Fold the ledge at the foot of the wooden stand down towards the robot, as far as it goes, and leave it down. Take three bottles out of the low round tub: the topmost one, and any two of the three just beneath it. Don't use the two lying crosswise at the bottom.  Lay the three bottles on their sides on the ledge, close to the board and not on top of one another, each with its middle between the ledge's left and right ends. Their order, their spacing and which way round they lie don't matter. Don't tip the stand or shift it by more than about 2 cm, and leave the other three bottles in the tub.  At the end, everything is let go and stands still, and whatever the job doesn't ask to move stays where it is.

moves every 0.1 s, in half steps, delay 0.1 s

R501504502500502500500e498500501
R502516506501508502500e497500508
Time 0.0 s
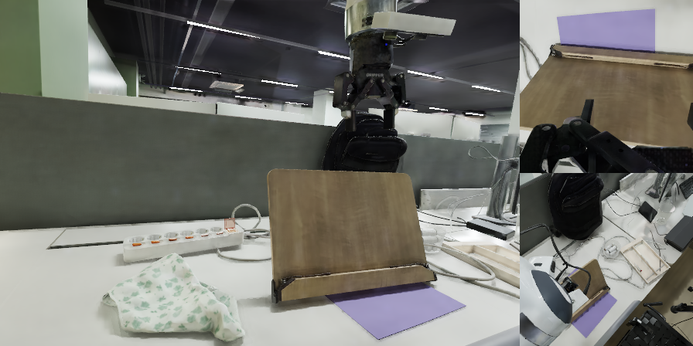C508 R553495373514599503407514467088e576395261

R502534511504518502500e492498518
R506556519507530502500e486498530
R511580525508540503500e483498541
R515598527510550505500e479498555
R518614527511558507500e477500565
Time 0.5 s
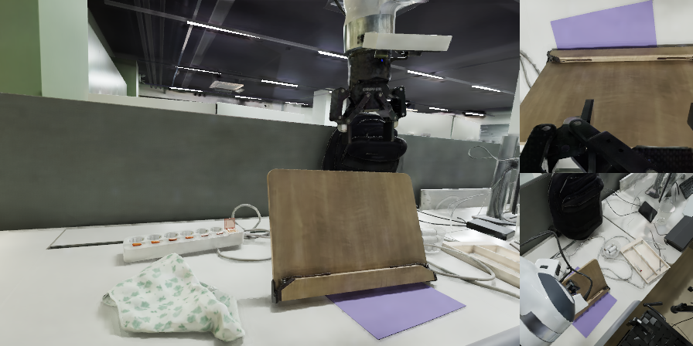C508 R553501375513599504403514478088e575395264

R520624523512566508500e477502572
R520632514512572511500e479506576
R521638506513576512500e482508581
R521638497512580514500e486512585
R521636487512582516500e491516587
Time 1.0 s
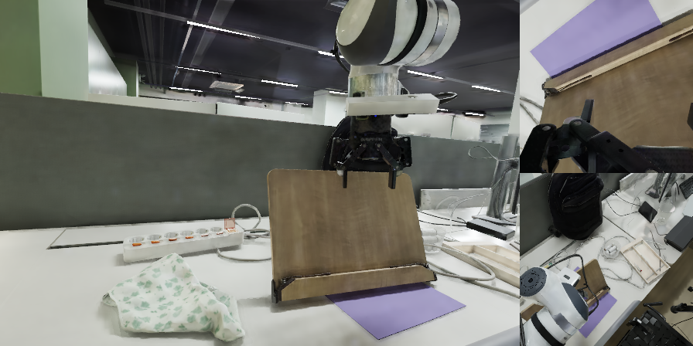C508 R557527378510599506403508524088e571396278

R520630480512584516500e496520588
R519624473510584518500e500522587
R520614467508582519500e505526583
R516602463508580519500e510526579
R513590460508576519500e514528572
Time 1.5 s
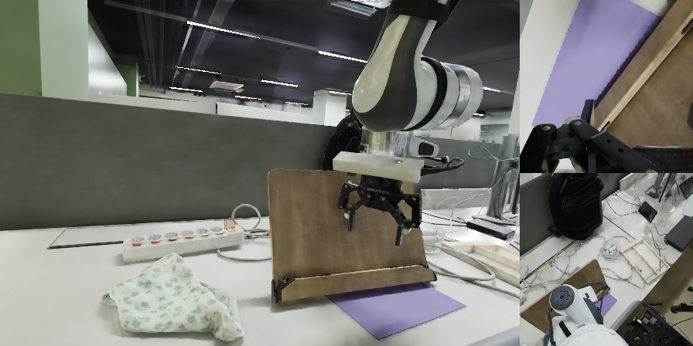C508 R561551374504600509427497569088e570400294

R510576460506568519500e515526564
R507562462504560517500e516524555
R505548466505552515500e515522545
R503536473505542512500e514518535
R500522482504530507500e511512522
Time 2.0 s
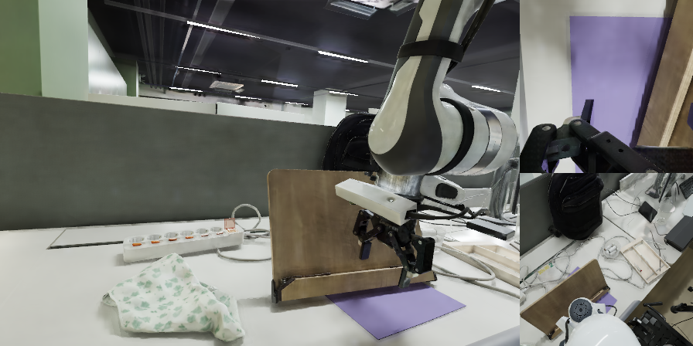C508 R563564367498599512460489591088e572404305

R499512490502518506500e508506512
R502504496503510503500
R506500500503506503500
R503498500
hold
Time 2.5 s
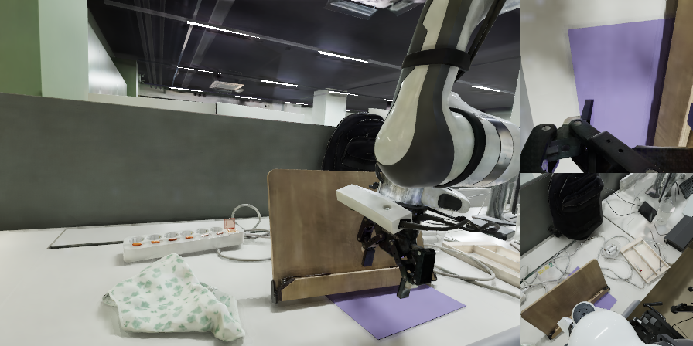C508 R563566365497599513469487594088e573406308

hold
hold
hold
hold
R493500522500500500484
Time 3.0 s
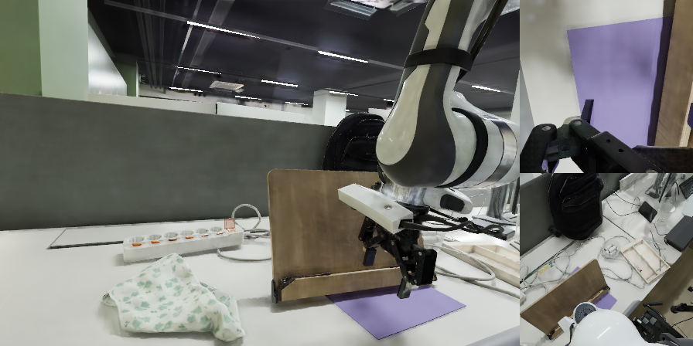C508 R563566365496599513470486595088e574406308

R487500543500500500484
R486508549499500498485
R487516543499500498495
R491524526
R496526514
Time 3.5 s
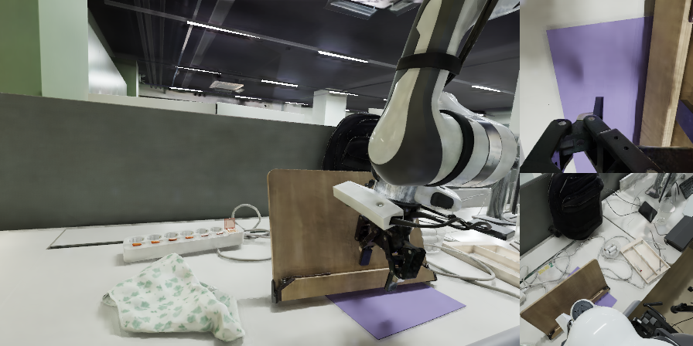C508 R561566370495599515471484594072e573407309

R501522510
R502518509
R502516511
R502514511
R501516510
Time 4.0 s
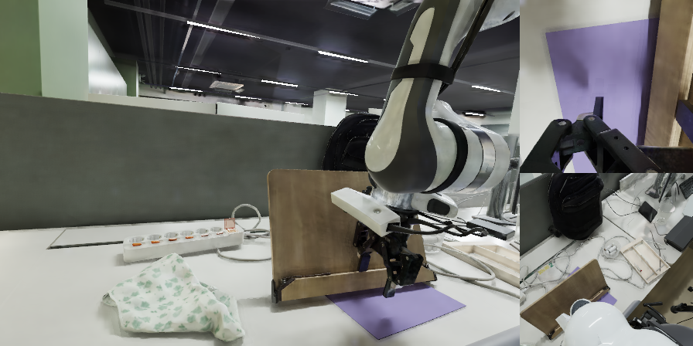C508 R561569369496599514471486594072e573408312

R501518510
R504520499
R508524488
R510520478496500498484
R512514468496500498484
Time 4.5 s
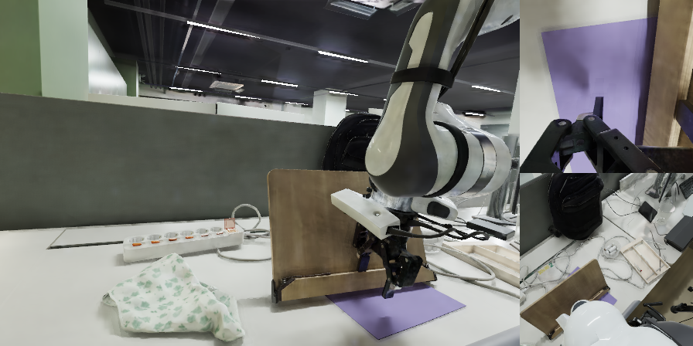C508 R561570370495599515471484594072e573409314

R516512460493500498470
R521514445489500496480
R522514436489500496472
R525516431486500496477
R522510434483500496486
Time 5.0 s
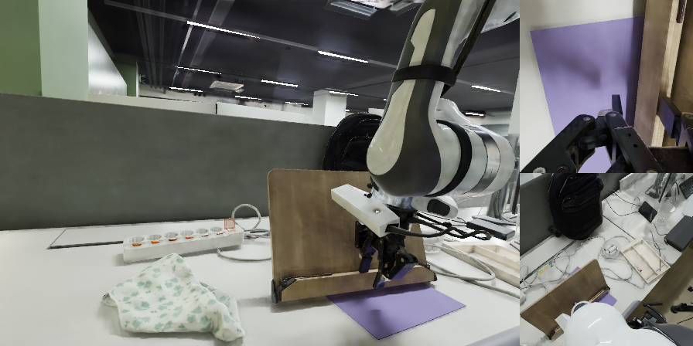C508 R560567372495598520471479593037e573409313

R520502443483500496500
R508484482487500498500
R497460521493498498500
R493462535495498497520
R496474538496498495520
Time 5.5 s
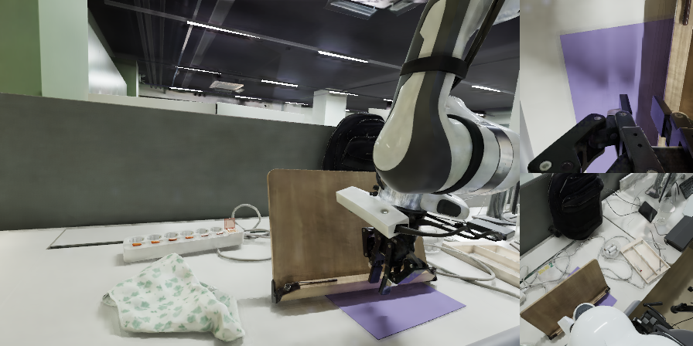C508 R562567367495599515472484595029e574407310

R496494530496498495530
R494512521495498497521
R496524511495498497513
R499532508495498497505
R504532502
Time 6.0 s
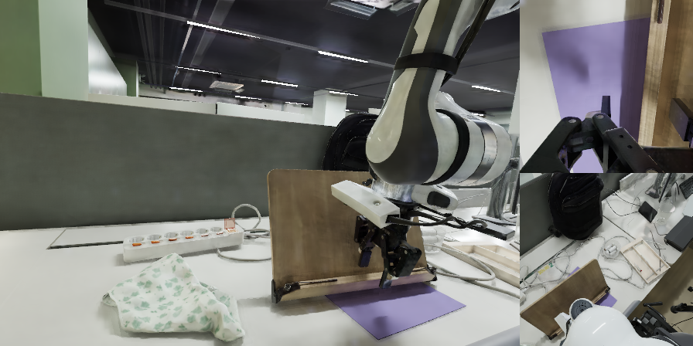C508 R561566370495599515471484594060e573407310

R504530499
R506520495499500498486
R508510491499498498486
R510508484500498497474
R514514470497498497483
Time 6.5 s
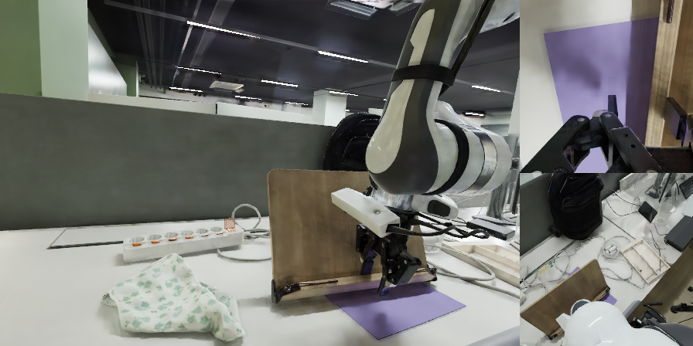C508 R561569369495599514471485595048e573409313

R514522464497498497486
R516532457495498497493
R514534464495498497500
R513536466492498497500
R509516479490498498500
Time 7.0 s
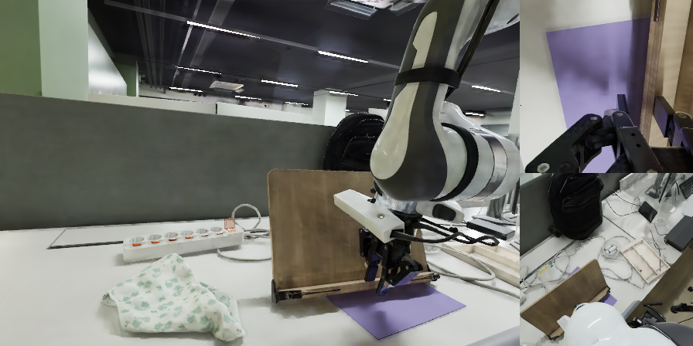C508 R562570369495598518471482594032e572409313

R503494495489498496500
R503470492489498496508
R505448490490498498508
R506448492493498498506
R510458494495498497500
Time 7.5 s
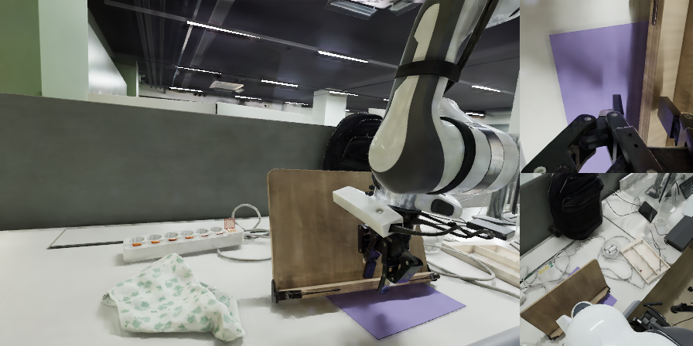C508 R561567368495599515471484594040e573408311

R511474488496498495500
R507486486495498497500
R504492486495496497500
R505492490495498497500
R506492495
